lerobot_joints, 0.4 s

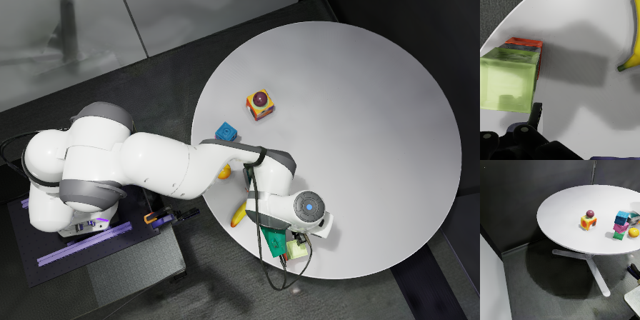R joints -21 23 -10 -107 8 129 -34, 546 -316 209, 0 3 -100, 2 100 3, 88. Camera 346 -398 1423, 11 25 -96, 92 -39 0
{"j1.pos": -20.9, "j2.pos": 22.6, "j3.pos": -10.5, "j4.pos": -107.0, "j5.pos": 7.6, "j6.pos": 128.8, "j7.pos": -34.5, "grip.pos": 100}

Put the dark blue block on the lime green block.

{"j1.pos": -16.9, "j2.pos": 13.9, "j3.pos": -9.4, "j4.pos": -118.4, "j5.pos": 3.3, "j6.pos": 132.5, "j7.pos": -31.7, "grip.pos": 100}
